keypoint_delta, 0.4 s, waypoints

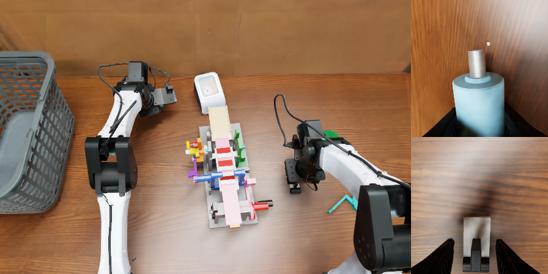R 267 829 312, -1 99 11, 100 0 4, 41. L -201 842 595, 4 89 46, 27 43 -86, 38. Camera 866, -1 88 48, 100 1 0

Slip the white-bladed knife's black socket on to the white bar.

R501511492505501493496502491 L500500500499498504501502496
